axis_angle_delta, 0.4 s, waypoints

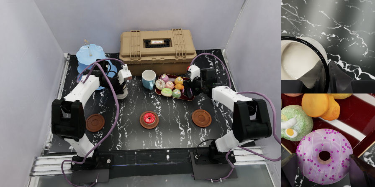R 365 -236 73, 60 34 -72, 49 -87 -1, 61. L 345 148 127, 18 -68 -71, -96 -28 3, 7. Camera -163 50 934, 52 0 -86, -4 -100 -2

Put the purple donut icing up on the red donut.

right position: 0.3 0.0 2.6; rotation: -0.09 -1.00 0.02 1.1; gripper: 4.6
left position: -5.4 4.6 0.6; rotation: 0.06 -0.14 0.99 11.2; gripper: 0.0
